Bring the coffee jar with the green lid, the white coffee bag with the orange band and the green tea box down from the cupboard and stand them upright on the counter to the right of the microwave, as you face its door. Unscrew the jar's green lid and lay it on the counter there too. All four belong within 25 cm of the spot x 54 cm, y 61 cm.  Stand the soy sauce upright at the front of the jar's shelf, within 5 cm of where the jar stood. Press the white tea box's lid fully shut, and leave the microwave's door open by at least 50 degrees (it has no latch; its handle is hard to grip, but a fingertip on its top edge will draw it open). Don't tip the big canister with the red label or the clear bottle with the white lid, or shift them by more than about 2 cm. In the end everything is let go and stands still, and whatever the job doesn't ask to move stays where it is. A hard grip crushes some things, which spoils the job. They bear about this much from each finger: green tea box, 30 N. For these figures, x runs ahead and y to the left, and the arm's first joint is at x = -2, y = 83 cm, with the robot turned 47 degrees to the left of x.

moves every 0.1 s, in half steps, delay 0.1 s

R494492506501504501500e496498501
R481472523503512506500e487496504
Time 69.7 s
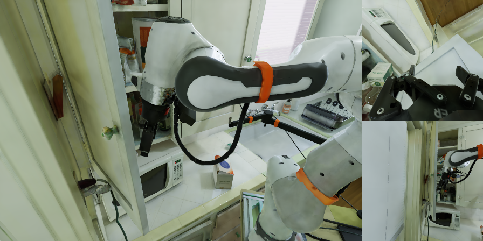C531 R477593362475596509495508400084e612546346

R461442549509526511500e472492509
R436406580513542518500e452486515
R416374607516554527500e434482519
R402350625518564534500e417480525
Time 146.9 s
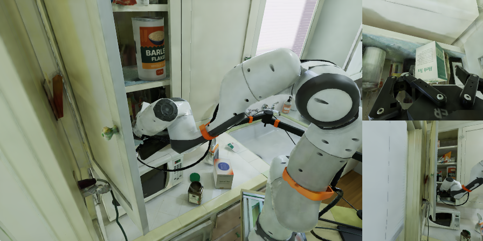C531 R445626414448568552430501429084e582543356

R476560510496520499500
R483534509499512501500
R490516507500506503500
R494506503
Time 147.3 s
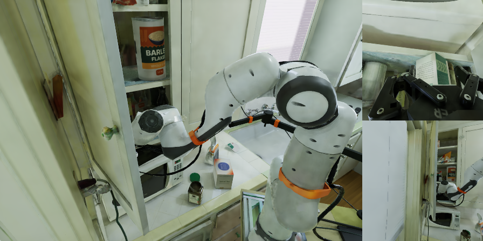C531 R441635415455571555423501436084e574544358

hold
hold
hold
R501504499
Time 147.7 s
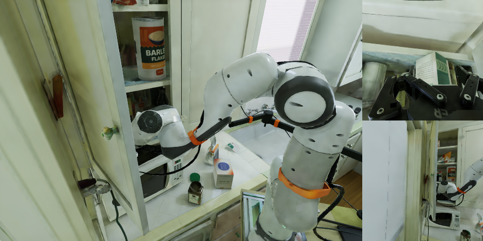C531 R441635416455570556422500437084e573544358

R501504499
R501504499
R501504499
R501502499
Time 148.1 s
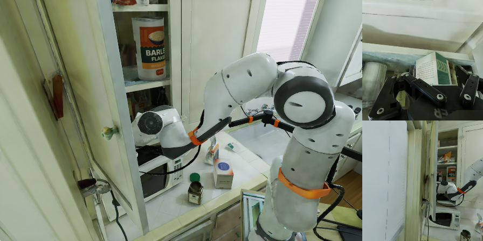C531 R441635416455569556422500437084e573544358

hold
hold
hold
hold
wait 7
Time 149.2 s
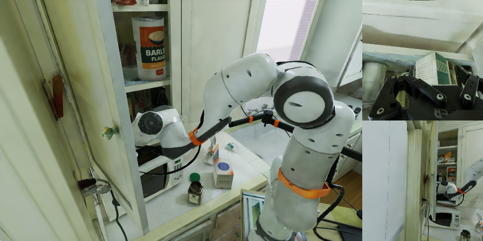C531 R441635416455570556422500437084e572544358

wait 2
R490508510
R478518523
R467528535
R454534547
R460528550
R471520550
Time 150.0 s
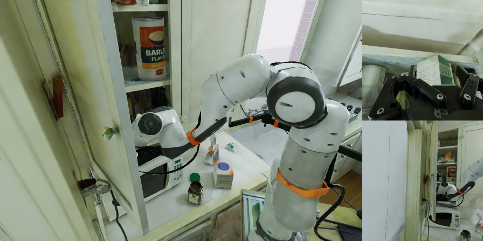C531 R440639419455570555423500437084e569545360

R489510545
R502502541
R511496538
R515496537
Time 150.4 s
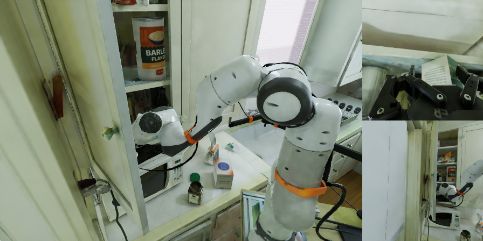C531 R439641425455570555423500437084e566546362

R520498534
R526500534
R530500532
R536498532
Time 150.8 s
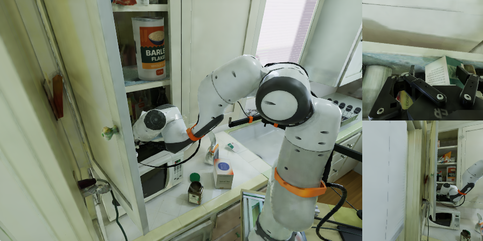C531 R442642430455570555422499437084e567546363

R537496530
R537494530
R537492530
R537490530
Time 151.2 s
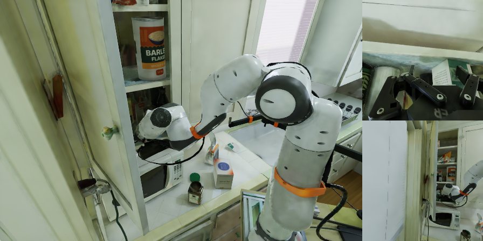C531 R446642435455570555422499438084e568546364

R534490528
R533490526
R523492517
R516492510
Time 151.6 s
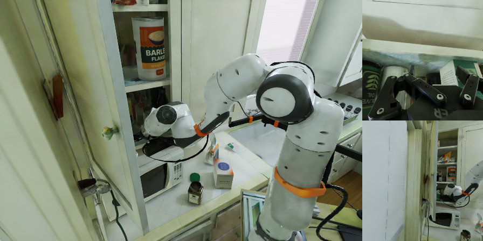C531 R451642440455570555422499438084e569545364

R520484488
R528474471
R526460456
R520448445
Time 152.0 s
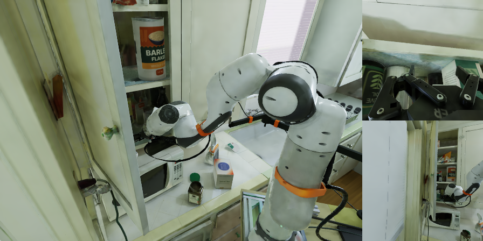C531 R452641439454570555422498437084e571545363

R500432434504500499500
R485420427506502497500
R476420427506504497500
R475424431506504497500
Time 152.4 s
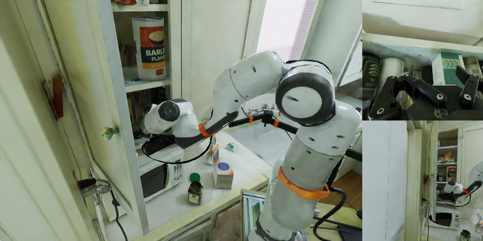C531 R450632430452568555423498436084e578543359

R482440449506504497500
R485452466
R493470485
R497482497
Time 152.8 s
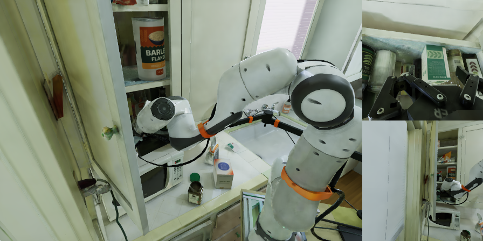C531 R447624421452567556423498436084e582543356

R499488501
R499490504
R499490504
R499490504
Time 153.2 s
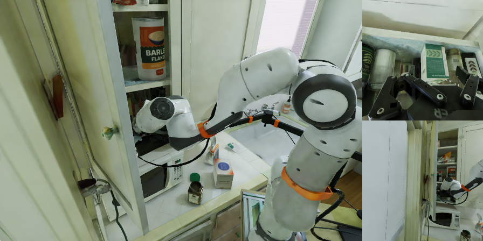C531 R447623421452567557423498437084e582543355

R497492500
R499494499
hold
hold
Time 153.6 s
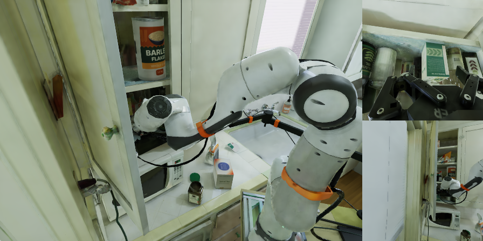C531 R447622421454567558422500437084e582543355

hold
hold
hold
hold
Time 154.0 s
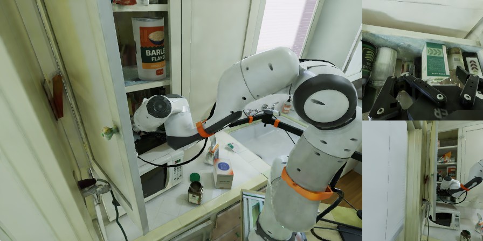C531 R447622421454567558422501438084e582543355

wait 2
R489512506497496500500
R478524512497494500500
R465536519496492499500
R452544523496490499500
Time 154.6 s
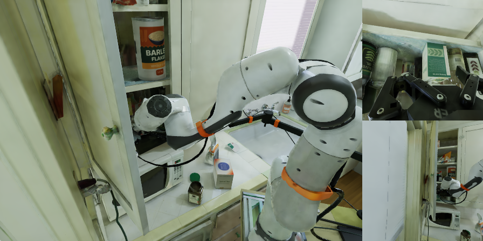C531 R447623422454568557422501437084e581543356

R444548526496488499500
R441546529497488500500
R445538528497490500500
R451528528499492501500
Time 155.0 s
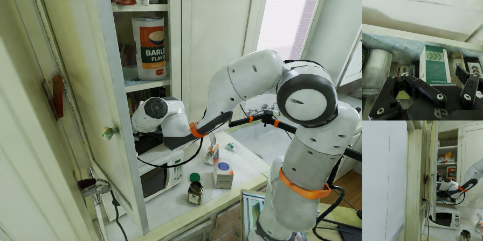C531 R442628425453569555425501434084e575544359

R457518528497494503500
R461514526
R464512526
R465512527
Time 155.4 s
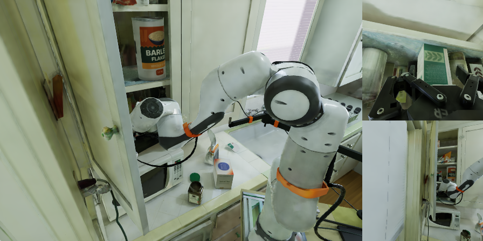C531 R438630428453570554426501433084e570545361

R465512527
R465512527
R471512522
R476510516
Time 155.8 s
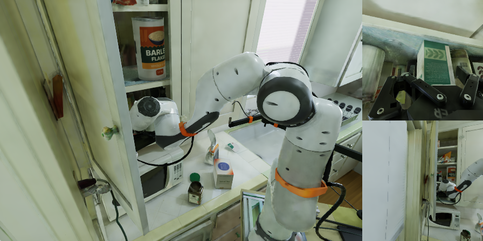C531 R435631431452570553426501433084e567546362

R489510517
R499508521
R506508525
R512508525
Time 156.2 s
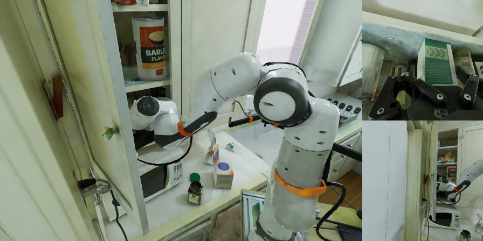C531 R435631433452570554426501433084e565546363

R516510524
R519512521
R514514514
R511514505
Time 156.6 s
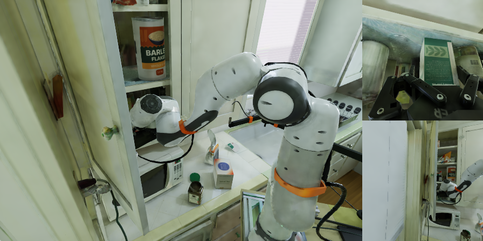C531 R436631437452569554426502433084e566546364

R500508500
R493502499
R489496503
R485490507
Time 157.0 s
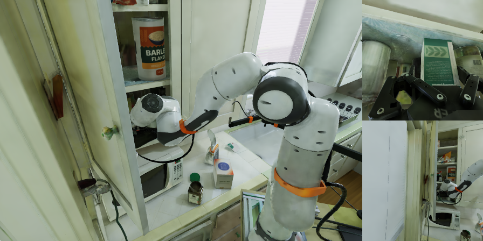C531 R437631438452570554426501433084e566546364

R482486510
R479484513
R483492512
R486500509
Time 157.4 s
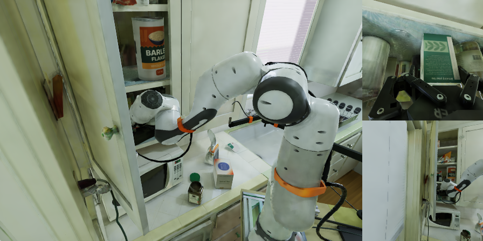C531 R436628439451570553427500432084e566546364

R490506507
R490508507
R490508507
R490508507
R492508506
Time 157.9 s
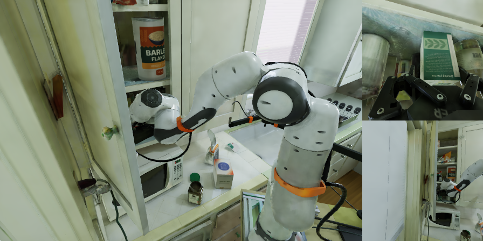C531 R435627439451570553427500432084e566546364

R492506503
R493502502
R496498499
R499498499
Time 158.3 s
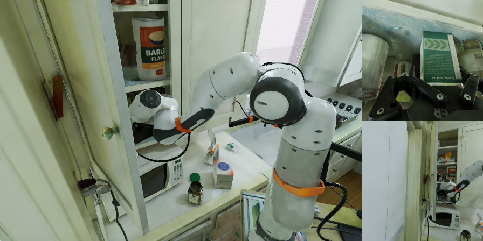C531 R434628440451570552427500432084e564547365

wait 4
R503500500500504500500
R504500501500506500500
R506500503500510500500
R506500506501512499500
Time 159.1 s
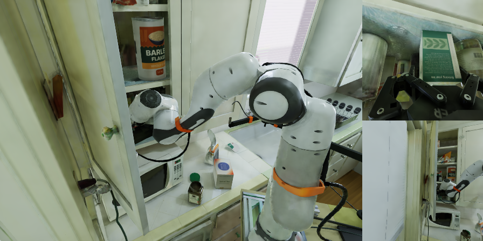C531 R434628440451570552427499432084e564547365

R506500506501514499500
R506498506503514497500
R504496504503512497500
R503496503503508497500
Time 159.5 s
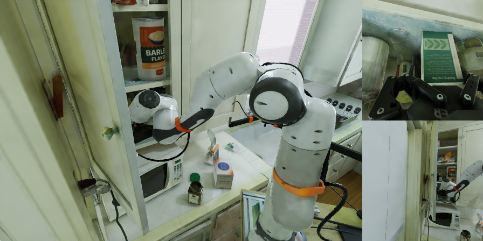C531 R434629440453570554424499435084e564547365

R503496503504506499500
R503498503504506499500
R503498503503506497500
hold
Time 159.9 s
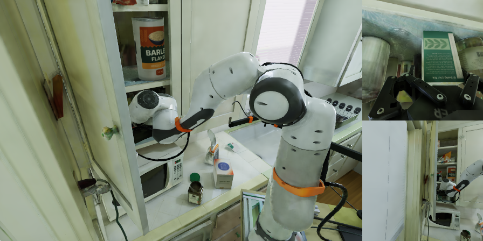C531 R435628440454570555423499436084e564547364

hold
hold
hold
hold
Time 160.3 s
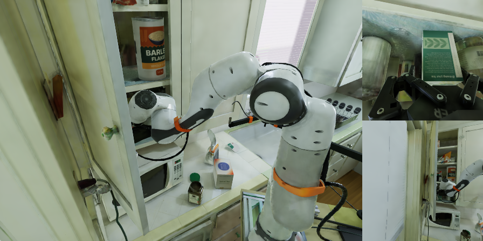C531 R434628440456570556422500438084e564547364

hold
hold
hold
hold
R500502500500498500477
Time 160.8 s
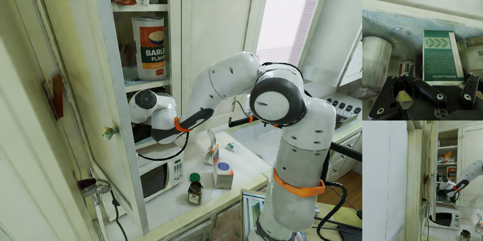C531 R435628441456570556422501438084e564547364

R500502500500498500477
R500502500500498500479
R500502500500498500489
hold
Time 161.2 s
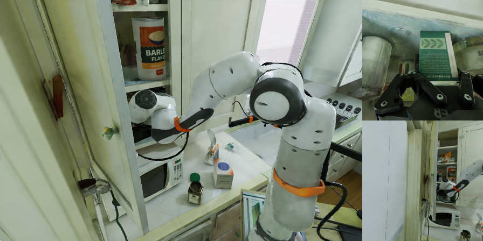C531 R435628441456570556422501438063e564547364

hold
hold
hold
hold
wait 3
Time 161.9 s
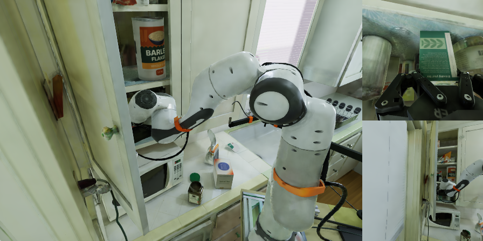C531 R435628441455570556422501438062e564547364

hold
hold
R503490494
R506478491
R517474477
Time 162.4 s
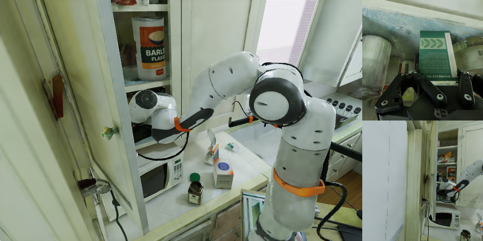C531 R434628441455570556422501437062e564547364

R528472460
R535472453
R539472448
R535474461
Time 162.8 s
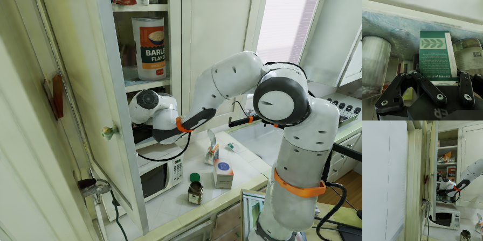C531 R436627438454570555423501436062e566546363

R528478474499506501500
R522480485500508500500
R517482491500508500500
R514482491501508501500
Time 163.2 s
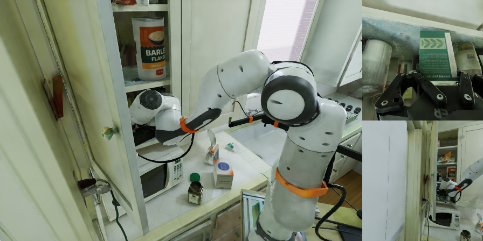C531 R438626435454570555424500435062e569545362

R514482491501506501500
R511482491
R510486496
R506492497
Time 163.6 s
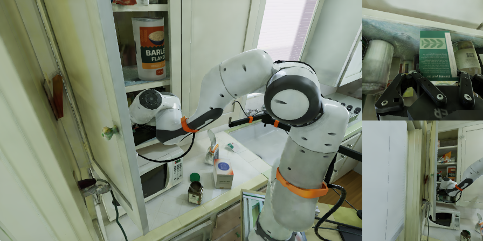C531 R439624434455570556423500437062e571545361

hold
hold
R499504501
R496504501
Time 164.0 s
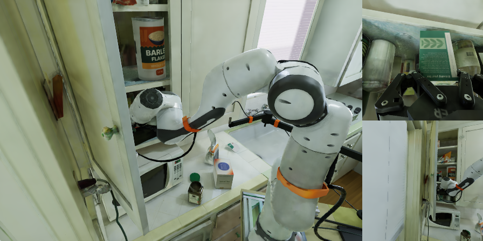C531 R440624433455569556422500437062e572544360

R496502501
R496502501
R496502501
R496502501
R496502501
R496502501
R496502501
R496502501
R496500501
R496500501
R496498501
R496498501
R510496481
R522496463
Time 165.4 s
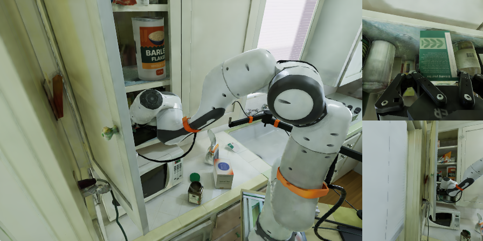C531 R440624433455570556422501437062e572544360

R550494440
R579494424
R616490434499504499500
R642488451499506499500
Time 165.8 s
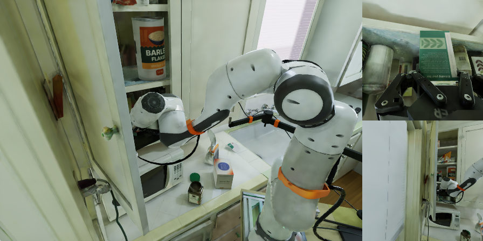C531 R443625427454569556423500436062e576544358

R676488476501508499500
R701490491501508499500
R721494502500510500500
R729496505500510500500
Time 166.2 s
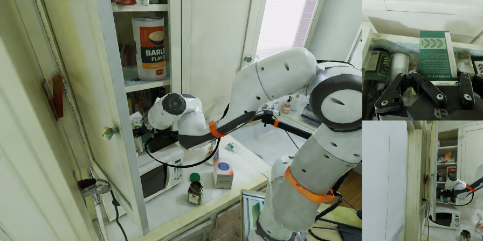C531 R462623424456569557420499439062e594543352

R725510506501514499500
R719524506503520497500
R697548512503534497500
R677568518501544499500
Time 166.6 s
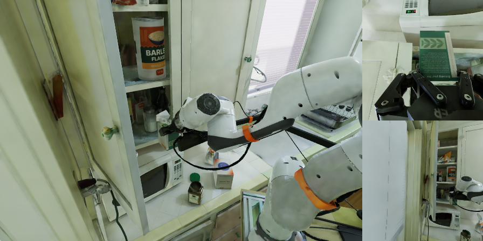C531 R492625429462570561415499448062e615547343

R657594530501562499500
R648612540501574499500
R639624549501582499500e420476476
R635630556501586499500e396462513
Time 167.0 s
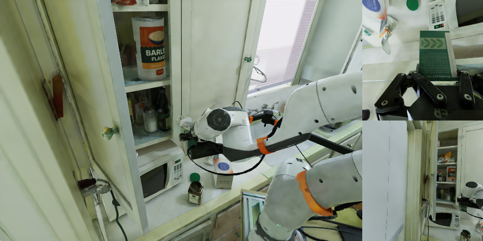C531 R515638434483570570403499477062e618550333

R627630559500586497500
R621630559499584499500
R597624563499570499500
R576616571500558497500
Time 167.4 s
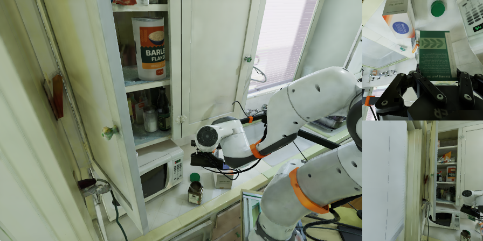C531 R535656442514569571402499520062e603545337

R541618584499536496500
R513624596499518496500
R478636612497496497500
R454648622496478499500
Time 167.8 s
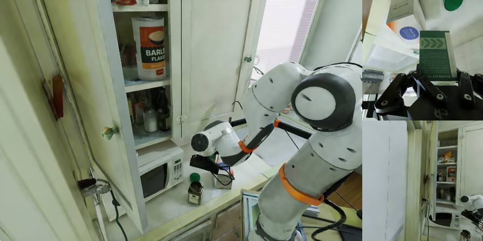C531 R542671453526568569407499537062e586543355

R439656630493468499500
R434660631493462499500
R436654621490464499500
R440646611492466500500
